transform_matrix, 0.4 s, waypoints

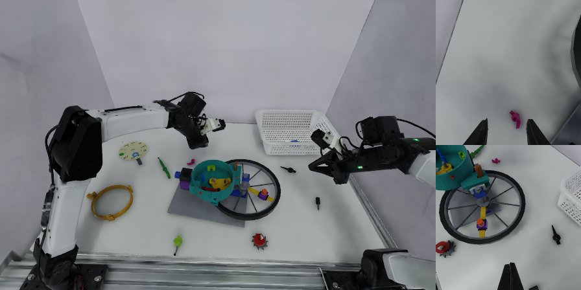R 256 -279 212, 42 62 -67, 83 -56 0, 0. L 442 66 144, 49 -32 -81, -86 -35 -38, 32. Camera -174 11 666, 75 0 -66, 2 -100 2
right matrix: 0.376 0.827 0.418 0.256 0.551 -0.562 0.616 -0.279 0.744 -0.001 -0.668 0.212; gripper: 0.000
left matrix: 0.162 -0.859 0.486 0.442 -0.881 -0.348 -0.321 0.066 0.445 -0.376 -0.813 0.144; gripper: 0.032

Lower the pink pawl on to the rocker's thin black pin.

right matrix: 0.375 0.827 0.419 0.256 0.551 -0.562 0.617 -0.279 0.745 0.000 -0.667 0.212
left matrix: 0.407 -0.880 0.246 0.440 -0.848 -0.464 -0.258 0.114 0.341 -0.103 -0.935 0.094
